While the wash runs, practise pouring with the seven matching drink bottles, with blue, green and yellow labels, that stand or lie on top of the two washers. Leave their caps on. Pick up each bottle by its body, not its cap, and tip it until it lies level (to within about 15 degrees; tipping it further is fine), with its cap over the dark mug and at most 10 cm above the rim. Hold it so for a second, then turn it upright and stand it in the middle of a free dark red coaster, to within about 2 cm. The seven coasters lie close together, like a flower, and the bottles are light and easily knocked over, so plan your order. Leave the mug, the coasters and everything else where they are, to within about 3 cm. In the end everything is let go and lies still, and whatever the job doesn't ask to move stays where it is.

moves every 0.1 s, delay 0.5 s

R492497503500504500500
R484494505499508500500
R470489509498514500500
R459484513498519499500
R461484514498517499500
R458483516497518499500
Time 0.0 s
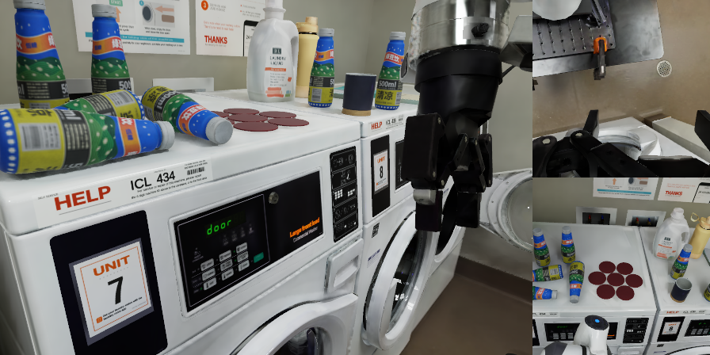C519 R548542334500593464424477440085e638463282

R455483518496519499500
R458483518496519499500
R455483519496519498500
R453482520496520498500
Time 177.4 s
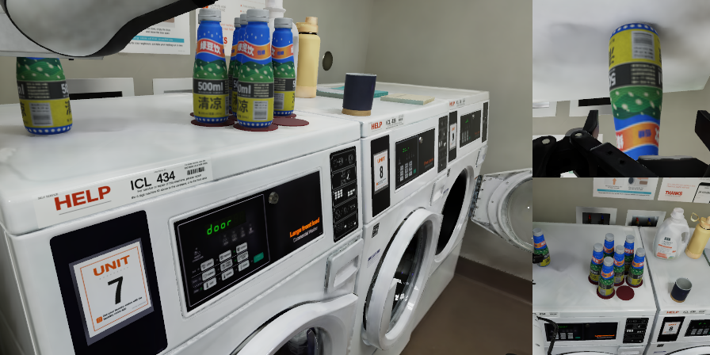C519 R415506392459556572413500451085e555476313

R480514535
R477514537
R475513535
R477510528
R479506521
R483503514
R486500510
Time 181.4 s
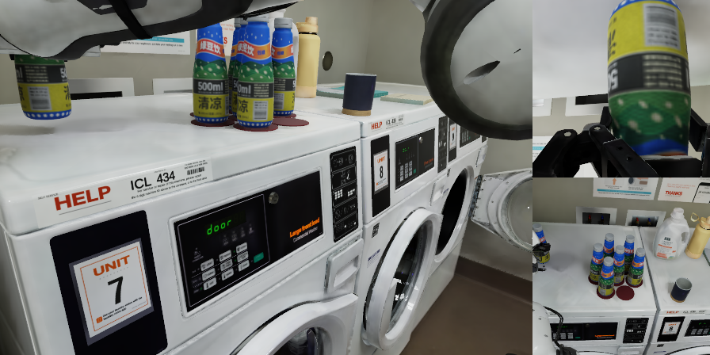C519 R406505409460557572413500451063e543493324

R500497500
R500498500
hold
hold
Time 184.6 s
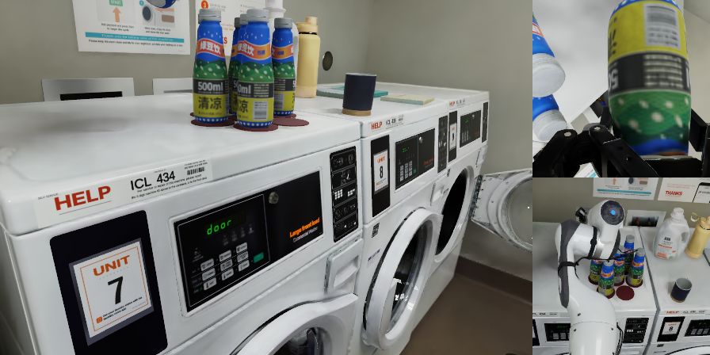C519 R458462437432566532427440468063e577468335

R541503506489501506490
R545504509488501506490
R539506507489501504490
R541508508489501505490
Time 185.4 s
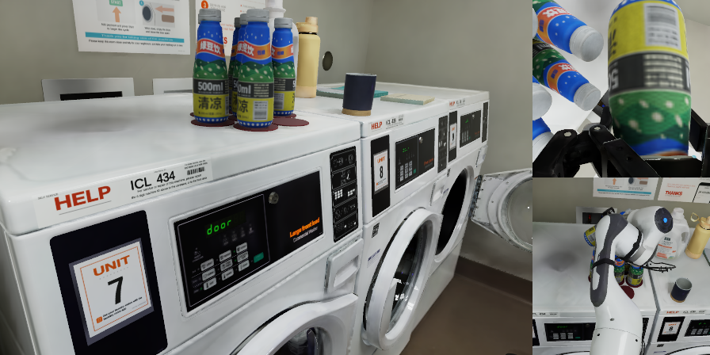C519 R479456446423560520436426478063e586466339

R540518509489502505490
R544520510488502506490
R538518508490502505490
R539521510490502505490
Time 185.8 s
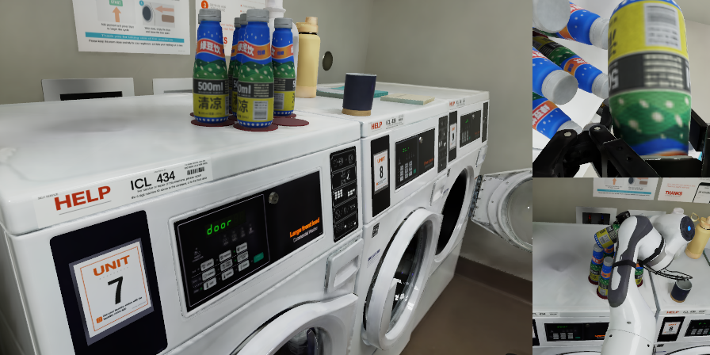C519 R489456451419557515441421484063e589466341

R538525510490502505490
R540528512489502506490
R533526510490502505490
R533529511490502505490
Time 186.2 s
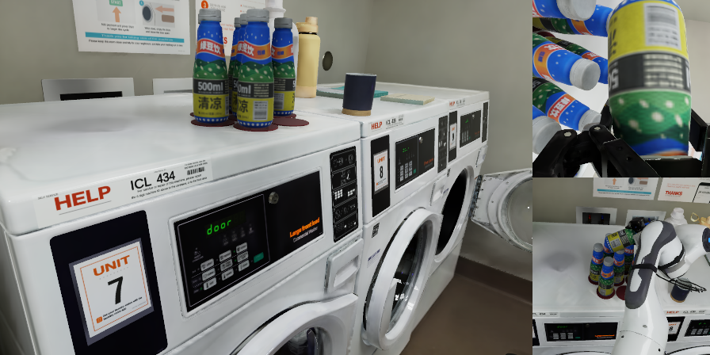C519 R500458456416553511446416490063e593466342

R532532511490502505490
R535536513490502505490
R530532510491502504490
R530534511491502504490
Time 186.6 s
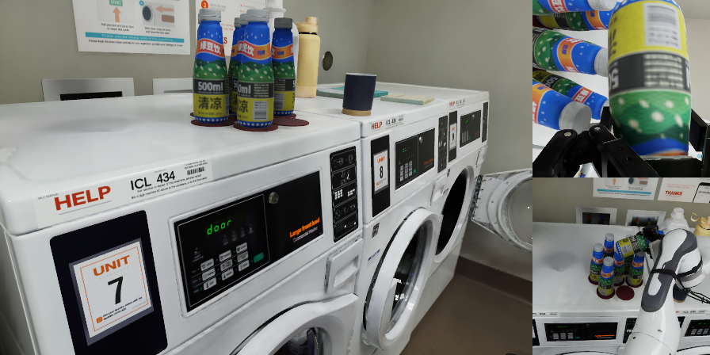C519 R510462460413548507452413495063e596466344

R530536510491502505490
R532540512490502505490
R527535509491502504490
R527537509491502504490
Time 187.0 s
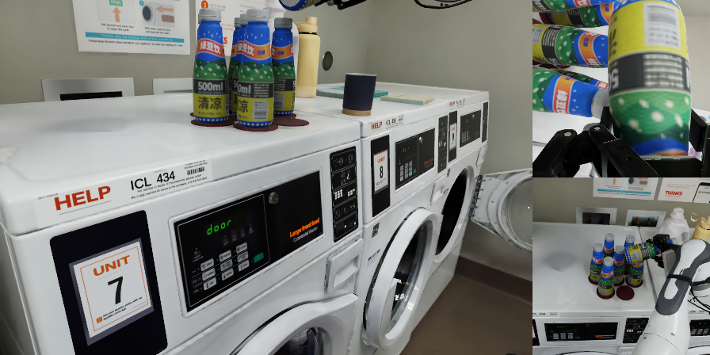C519 R519469465410543505457410499063e599467346

R524535508492502504490
R523534507492502504490
R520531505492502503490
R517528503492502502490
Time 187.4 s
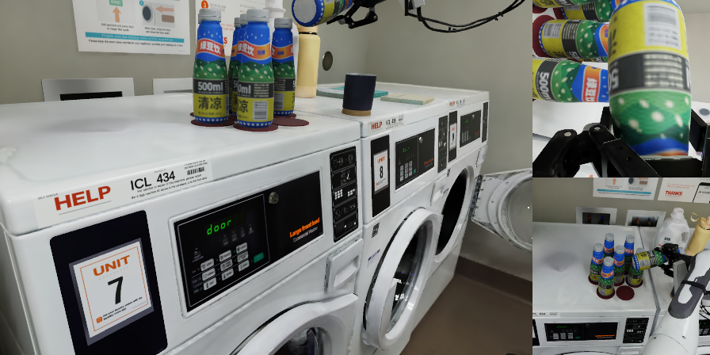C519 R527477469408539503461408503063e601469349

R515524502493502502490
R513521501493502502490
R512520500493502501490
R511519499493502501490
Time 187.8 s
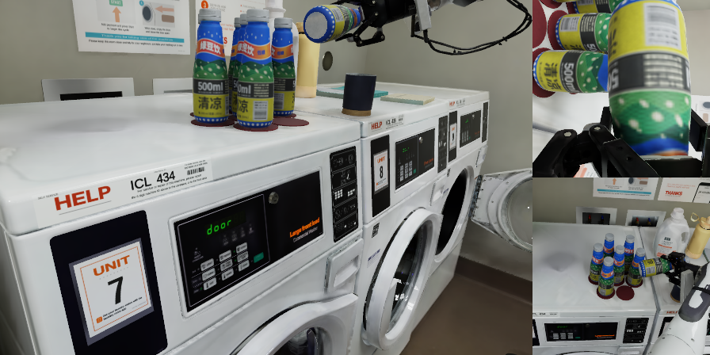C519 R533485473406535501465406506063e603471353

R509517498494502501490
R509516498494502501490
R509517498494502501490
R509516498494502500490
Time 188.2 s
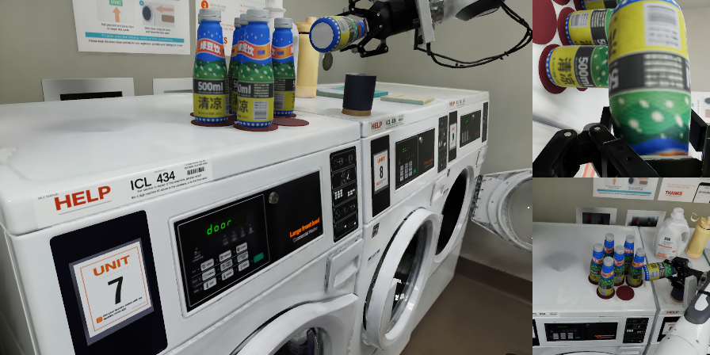C519 R537489475405533501468406508063e604472355

R508515497494502500490
R506512496494502500490
R505511496494502500490
R504510496494502500490
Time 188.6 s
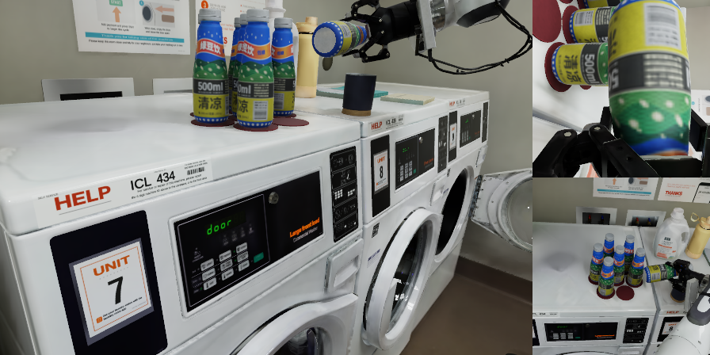C519 R538492476405531500469405509063e605473356

R504510495494502500490
R504508496495502500490
R503505496496502500490
R501500496497502500490
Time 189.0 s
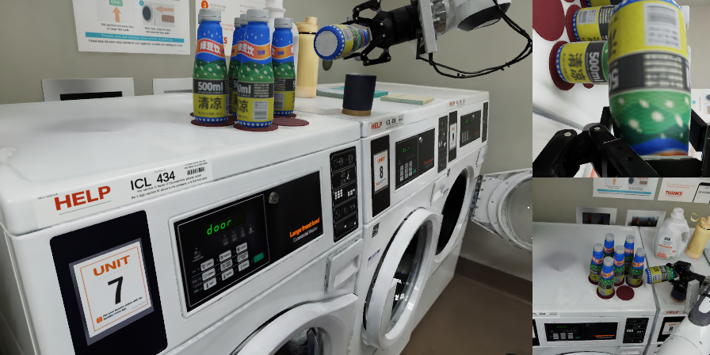C519 R539493477405531500469405510063e605474357

R500497496
R499496496
R498497498
R498499500
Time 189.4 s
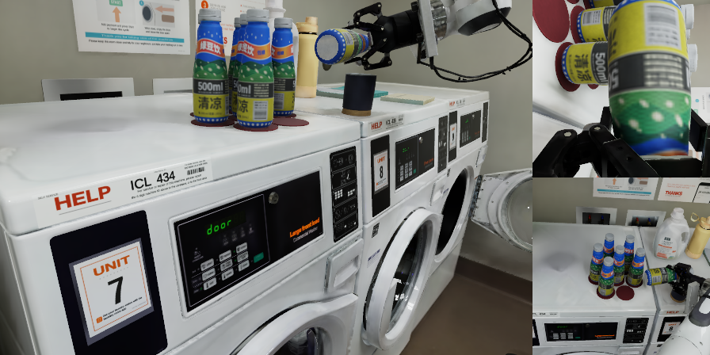C519 R540496477405531500469406512063e605474356

R498502502
R499503503
R500503504
R500502504
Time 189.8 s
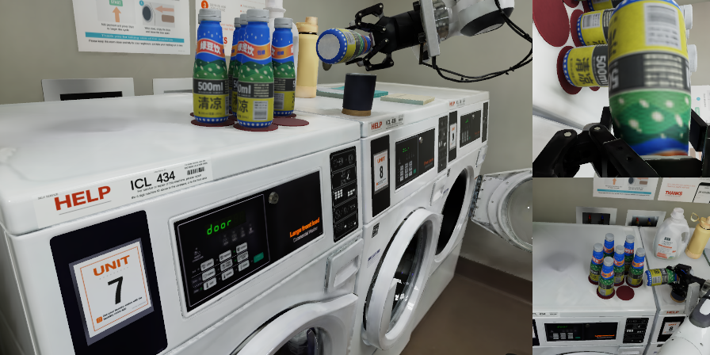C519 R541496475405530500470406515063e605473355

R500501503
R500501502
hold
hold
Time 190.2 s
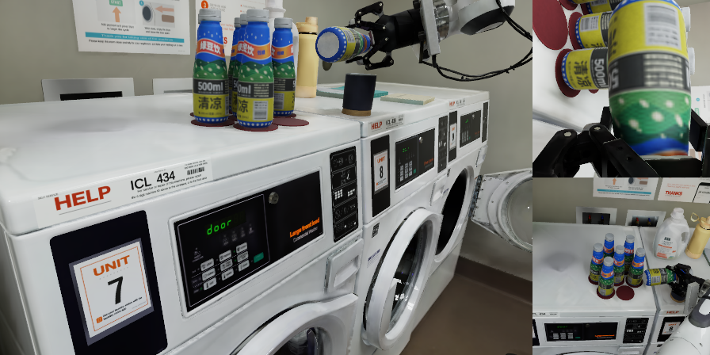C519 R540495475405530500470406515063e605472355

R497501498504499498490
R494502495507498496490
R489503490514497492490
R486504484519497490490
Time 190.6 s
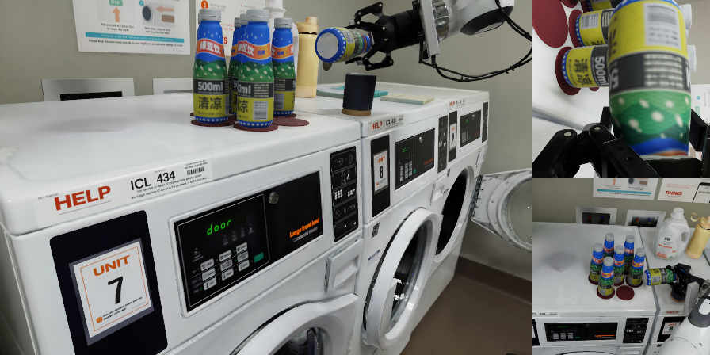C519 R540496475405531501470406515063e605472354

R484504479523496488490
R483504475524496487490
R484504474525495487490
R485505473526495487490
R486506473526494487490
R486508473526494487490
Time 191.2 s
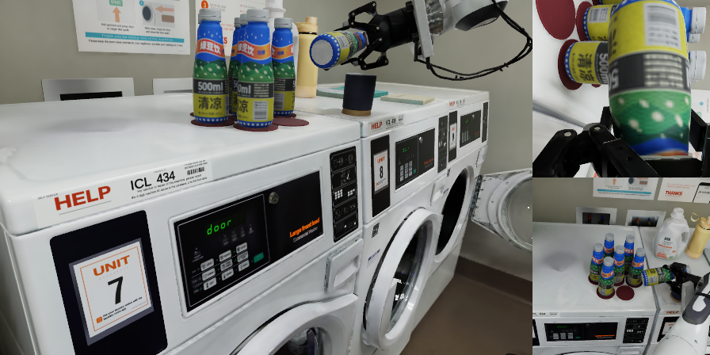C519 R537496475407536504464407504063e603470352

R486508473526493486490
R485508473526493486490
R485507472526493486490
R485506472525493486490
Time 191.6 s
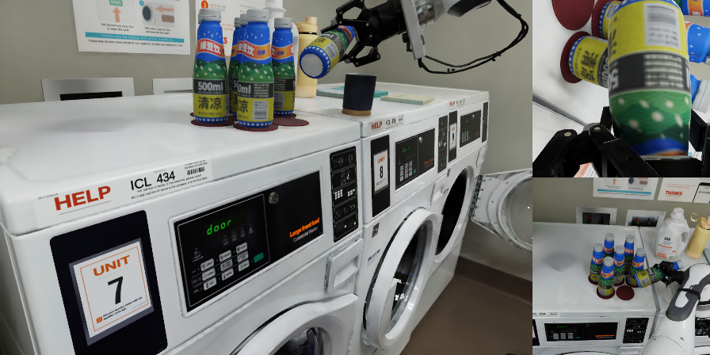C519 R531497470412546511453414480063e601465343

R485507473525493486490
R485507473526493486490
R485507475526493485490
R484508476526493485490
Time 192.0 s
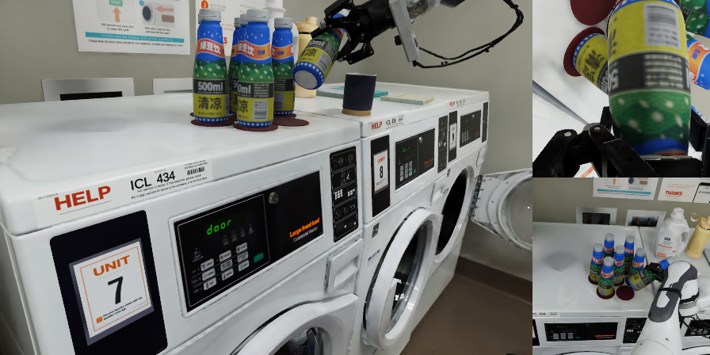C519 R525498465418553519444428458063e601461334

R483508478525492484490
R483508480525492484490
R483508483524493485490
R484508486523494486490
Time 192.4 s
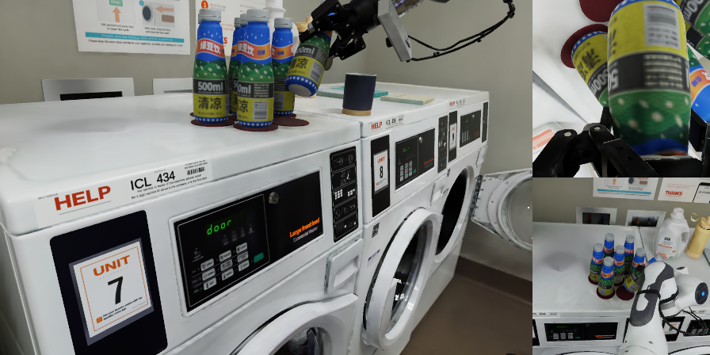C519 R520499460423557529438448441063e601458326

R487510489519494488490
R489512491516495489490
R494513494512496492490
R497514496509496493490
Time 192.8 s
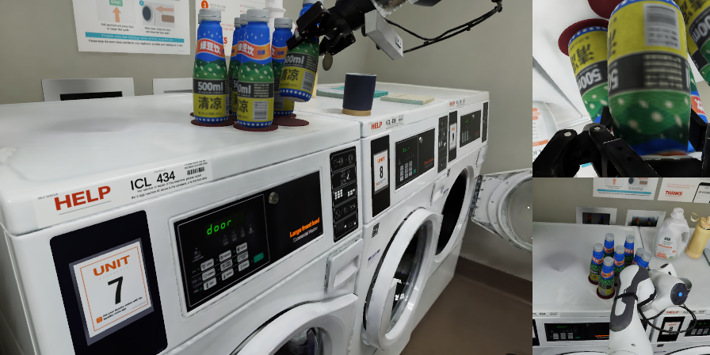C519 R513500455430559540436473428063e602456320

R499513497506497495490
R499512498504497497490
R499509498503498498490
R498508498502498499490
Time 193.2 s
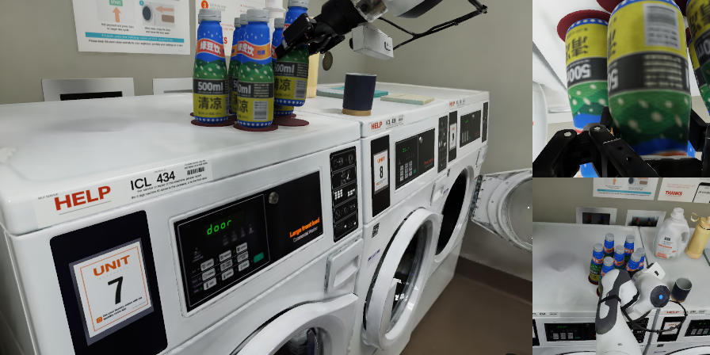C519 R509503453434558548437492423063e601456318

R497508499502498499490
R497508499502497499490
R496508499502497499490
R496508500502498499490
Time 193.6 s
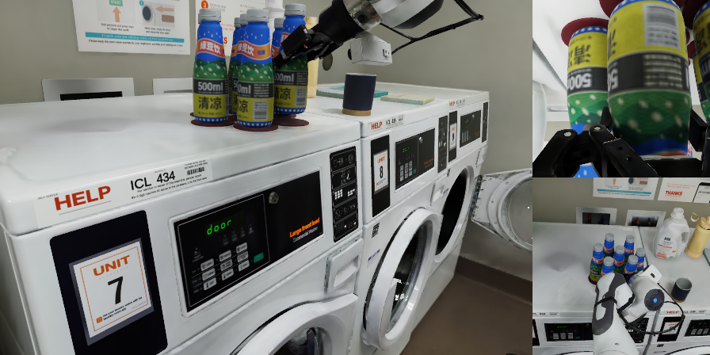C519 R509506452436558550437497422063e601456318

R496507500502498499490
R496506501502498499490
R496505501502498499490
R496504501502498499490
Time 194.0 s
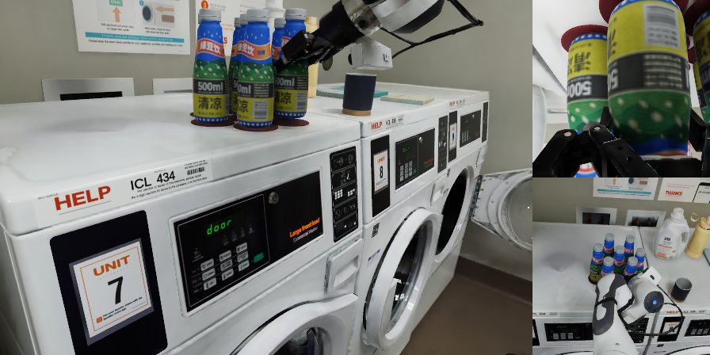C519 R509508452436558550437497422063e601456318

R496503501502498499490
R496503501502498499490
R496503501502498499490
R496502502502498499490
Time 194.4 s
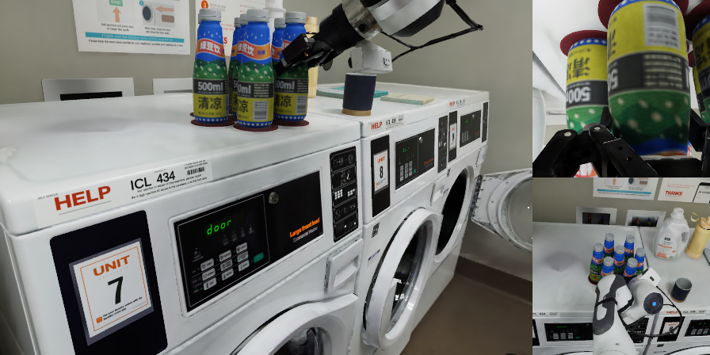C519 R509510452436558550437497422063e601456318

R497501502
R497500502
R498500502
R499500502
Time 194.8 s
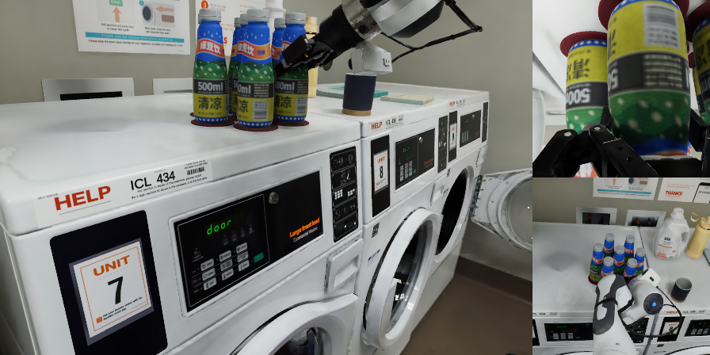C519 R509510452436558550438498422063e601456318

R499500502
R499500502
R499500502
R499500502500500500522
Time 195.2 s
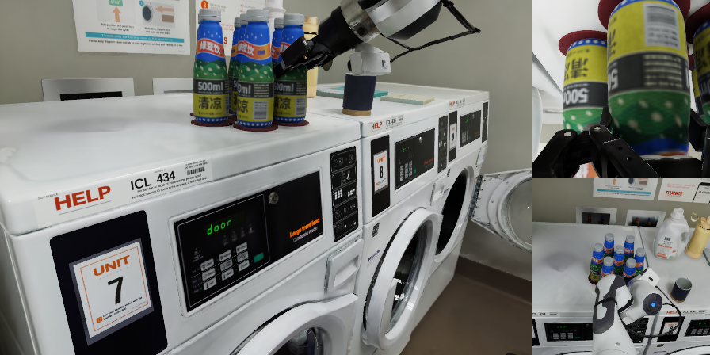C519 R508511451435558550439500421063e600456318

R499500502500500500522
R500500501500500500522
R501500501500500500516
R502498500500500500507
R502498500
R502498499
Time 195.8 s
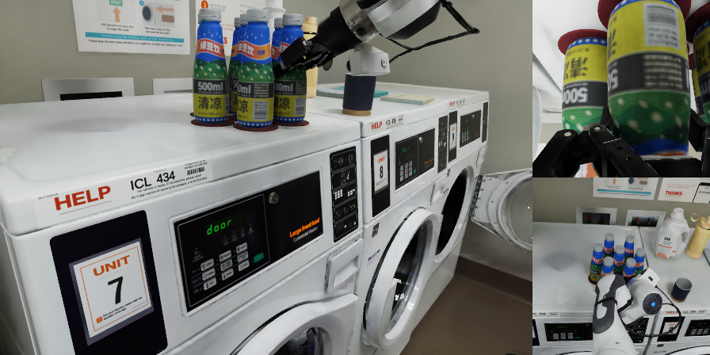C519 R508511452435558550439500421066e600456319

R501499499
R501499498
R501499498
R501499498
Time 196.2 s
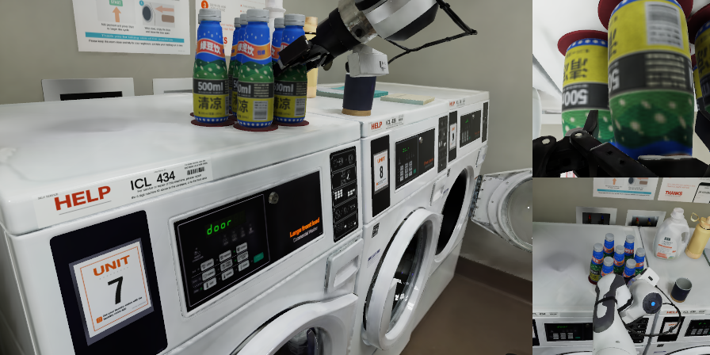C519 R508511452435558549439500421085e600456319

R501499498
R506497493
R512495489
R523490480
R533489471
R533492469
R537492464
R537494463
R536495464
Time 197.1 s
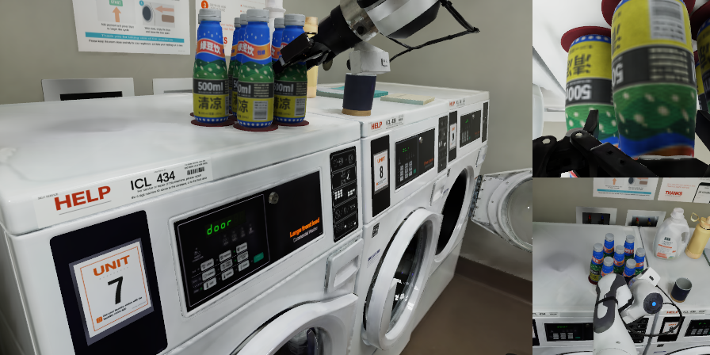C519 R509509452435557550439500421085e601456318

R530499470
R526500473
R523503476
R520504479497500498500
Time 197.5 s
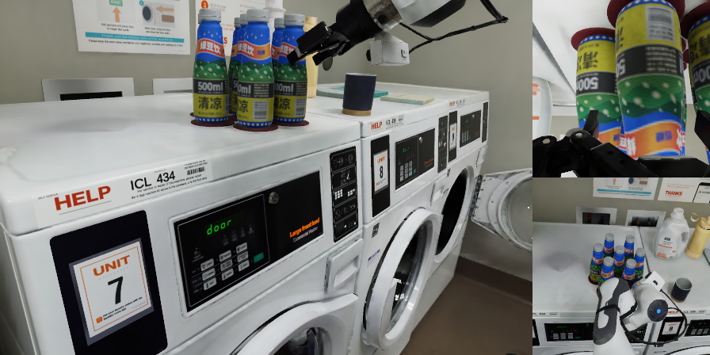C519 R516504447435556551438500421085e606455311

R518504481497500499500
R516504483497500499500
R513505485497500499500
R513505486497500499500
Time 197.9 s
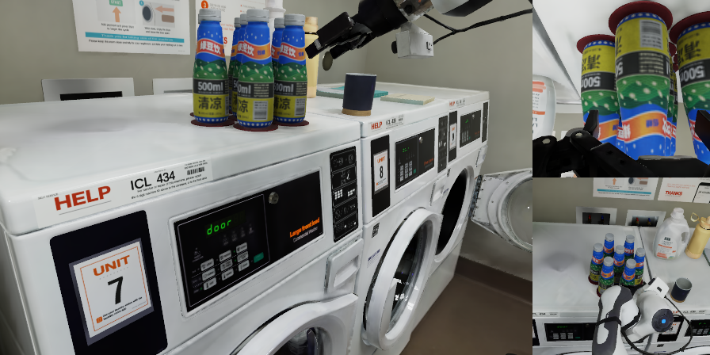C519 R524501441435556551439501421085e611454303

R513505487497501500500
R513504487497501500500
R512504487496501500500
R510505488496500499500
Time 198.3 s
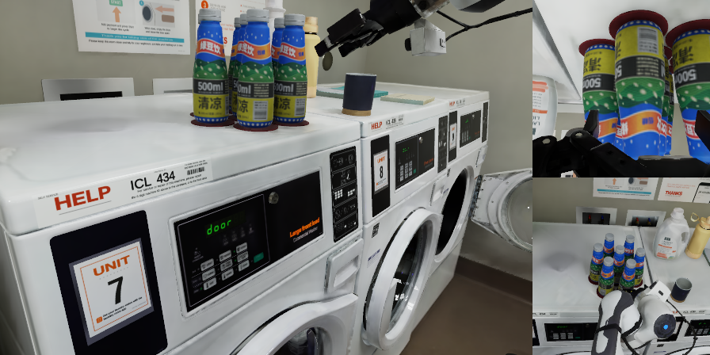C519 R527500438435556551439502421085e614455299

R508506490496500499500
R507507492496501500500
R506508493496501500500
R506508493496501500500
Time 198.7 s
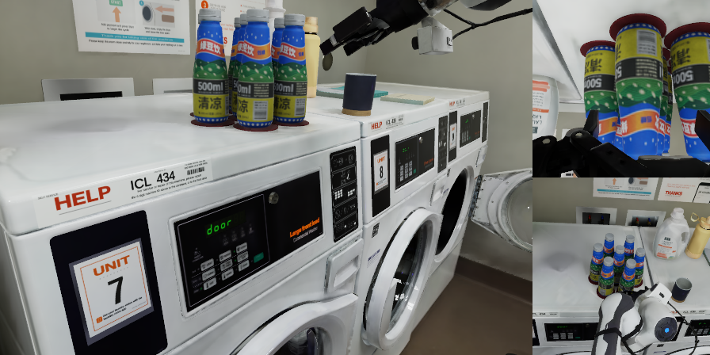C519 R529499437435556551439502421085e615455297

R505506493
R503503495
R500500496
R499499498
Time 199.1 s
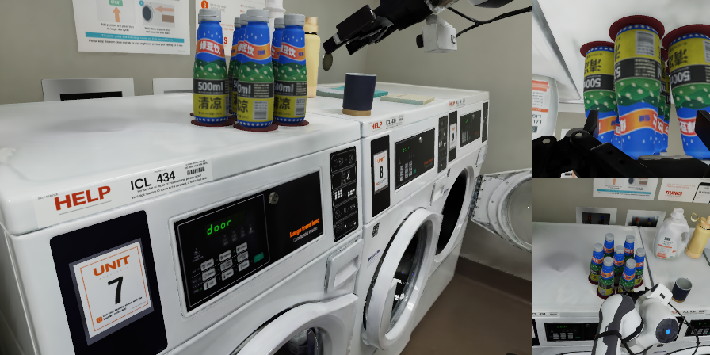C519 R530499436435557551440502420085e616455296

R498499499
R498500500
R498500501
R498500501
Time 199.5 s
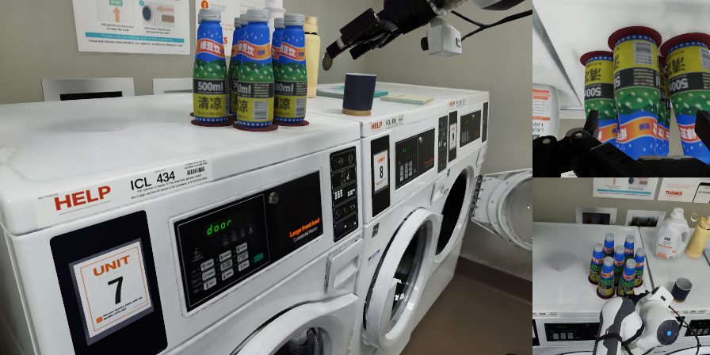C519 R532501434436558550439500421085e617455295

R499500502
R499500502
R500500502
R500500502
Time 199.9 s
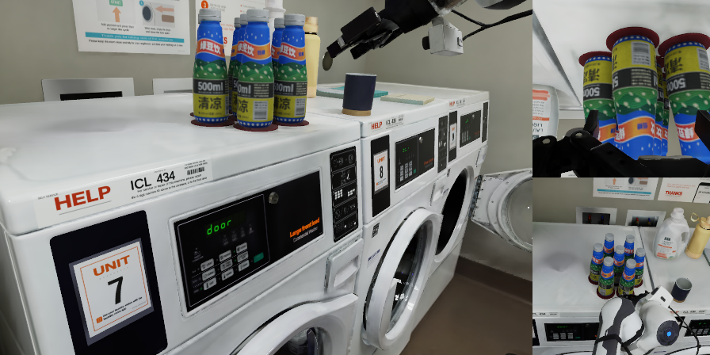C519 R532501433435558549439499421085e617455294

R500500502
R499500502
R499500502
R499500502
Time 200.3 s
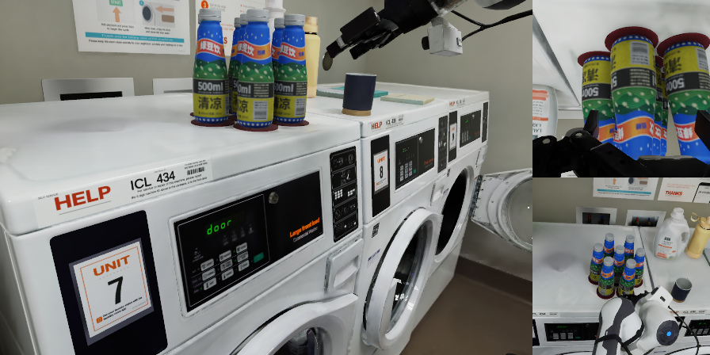C519 R532501433435558549439499421085e617455294

R500500502
R500500502
R500500502
R500500502
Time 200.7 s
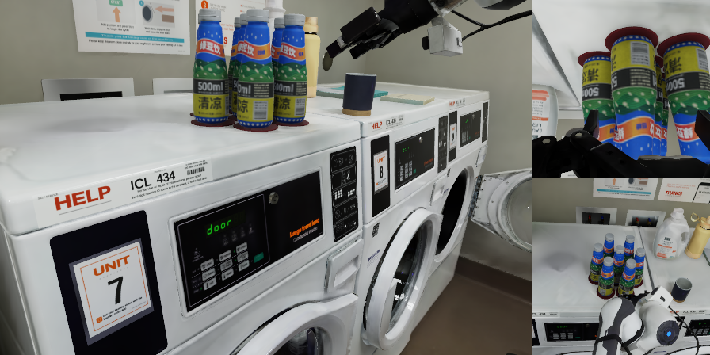C519 R532501433435558549439499421085e617455294

R500500502
R500499502
R500499502
R500499501
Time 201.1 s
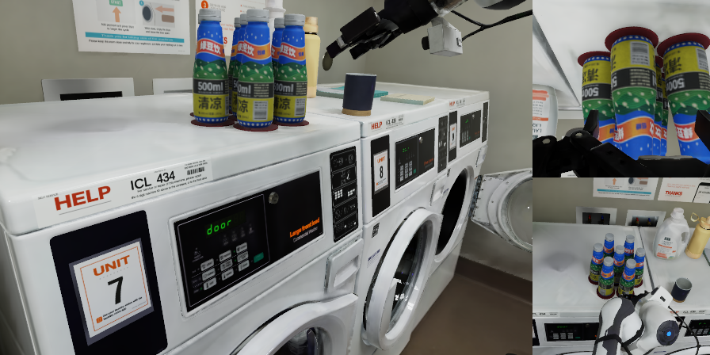C519 R532501433435558549439499421085e617455294

R499499501
hold
hold
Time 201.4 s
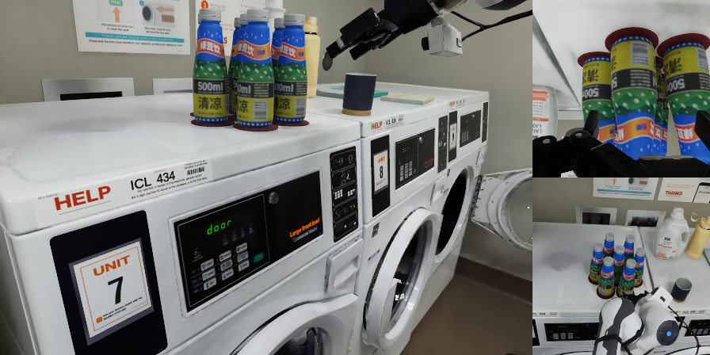C519 R532501433435558549439499421085e617455294

done
